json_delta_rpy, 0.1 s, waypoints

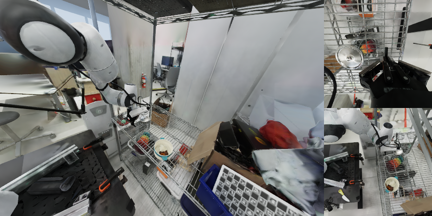R 594 189 41, 0 0 -100, -100 -6 0, 10. Camera 302 -380 576, 65 57 -50, 70 -70 11

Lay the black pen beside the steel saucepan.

{"arm": {"position": {"x": 12.8, "y": -1.6, "z": -17.9}, "rotation": {"roll": 0.0, "pitch": -0.3, "yaw": 1.7}, "grip": 0.00}}
